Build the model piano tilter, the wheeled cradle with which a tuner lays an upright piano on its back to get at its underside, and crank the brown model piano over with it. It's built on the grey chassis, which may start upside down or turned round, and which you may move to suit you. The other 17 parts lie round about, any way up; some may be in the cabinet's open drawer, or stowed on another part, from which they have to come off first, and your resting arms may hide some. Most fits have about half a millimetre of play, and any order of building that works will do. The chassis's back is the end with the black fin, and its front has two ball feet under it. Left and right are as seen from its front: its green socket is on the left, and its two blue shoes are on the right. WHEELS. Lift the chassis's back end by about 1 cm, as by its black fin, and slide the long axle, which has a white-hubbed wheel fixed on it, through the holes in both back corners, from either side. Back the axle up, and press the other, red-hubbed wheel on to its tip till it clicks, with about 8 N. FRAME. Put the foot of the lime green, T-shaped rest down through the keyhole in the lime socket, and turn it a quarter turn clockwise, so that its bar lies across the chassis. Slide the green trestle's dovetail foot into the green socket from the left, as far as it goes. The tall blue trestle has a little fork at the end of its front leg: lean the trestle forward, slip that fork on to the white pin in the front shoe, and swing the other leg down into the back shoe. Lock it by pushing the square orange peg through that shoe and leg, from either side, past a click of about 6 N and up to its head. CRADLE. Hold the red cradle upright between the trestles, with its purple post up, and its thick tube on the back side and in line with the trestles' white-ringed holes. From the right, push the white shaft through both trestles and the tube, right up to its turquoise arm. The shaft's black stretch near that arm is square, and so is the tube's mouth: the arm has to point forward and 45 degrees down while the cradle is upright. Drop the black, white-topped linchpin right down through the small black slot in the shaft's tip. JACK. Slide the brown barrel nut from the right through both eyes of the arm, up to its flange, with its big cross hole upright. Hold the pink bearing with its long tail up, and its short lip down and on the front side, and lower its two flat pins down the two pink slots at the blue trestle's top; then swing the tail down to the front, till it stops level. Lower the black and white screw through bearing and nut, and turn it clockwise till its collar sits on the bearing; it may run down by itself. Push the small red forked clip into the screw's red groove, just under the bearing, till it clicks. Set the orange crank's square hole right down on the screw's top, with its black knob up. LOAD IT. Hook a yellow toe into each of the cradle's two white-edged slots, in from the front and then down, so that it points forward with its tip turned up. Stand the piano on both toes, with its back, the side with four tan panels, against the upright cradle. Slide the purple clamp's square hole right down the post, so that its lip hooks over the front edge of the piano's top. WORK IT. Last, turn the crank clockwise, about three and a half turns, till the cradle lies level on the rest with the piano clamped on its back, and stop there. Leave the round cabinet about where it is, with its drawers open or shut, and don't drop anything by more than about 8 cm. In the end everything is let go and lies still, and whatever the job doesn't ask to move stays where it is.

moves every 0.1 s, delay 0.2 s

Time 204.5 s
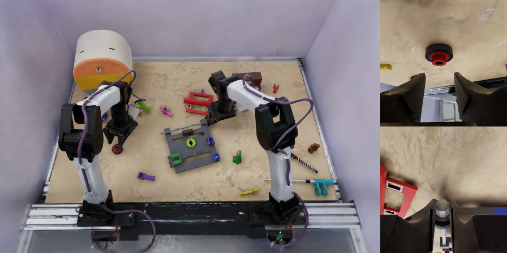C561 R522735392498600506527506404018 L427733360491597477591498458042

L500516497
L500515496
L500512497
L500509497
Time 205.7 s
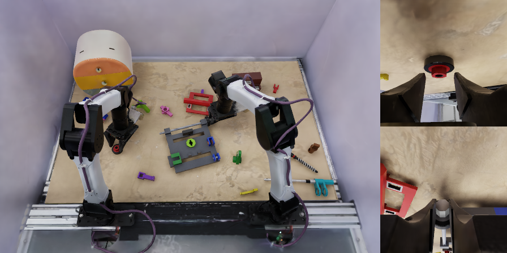C561 R522735392498600506527506404018 L427738360491597478591498458042

hold
L500500499499500500460
L500500499499500500460
L500500499499500500470
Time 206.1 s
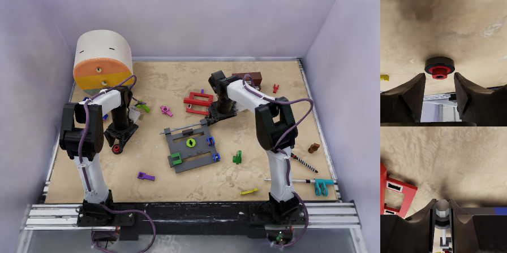C561 R522735392498600506527506404018 L427739360491597478591499458036

L500500499499500500480
L500500499499500500480
L500500499499500500480
hold
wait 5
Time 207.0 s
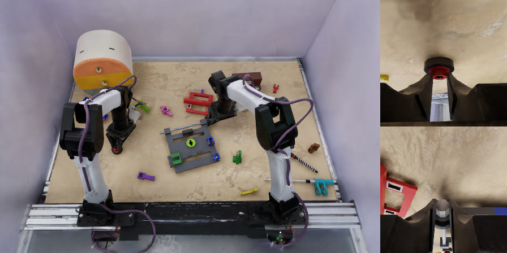C561 R522735392498600506527506404018 L427739359491597477591498458021

L500493501
L500486500
L503471501502500497490
L505457503504500494490
L515451508512501481490
L524448510519501469490
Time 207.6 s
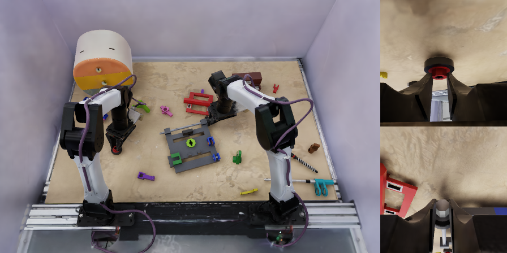C561 R522735392498600506527506404018 L426737359491596475591497458021

L532454512526504461490
L538463512529507457490
L542477512532511457490
L545484516535514457490
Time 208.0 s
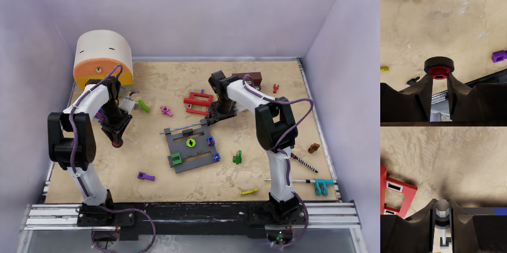C561 R522735392498600506527506404018 L431723361519598492588479457021

L545486523541516459490
L544485528545518461490
L543487531549520463490
L542488533551521465490
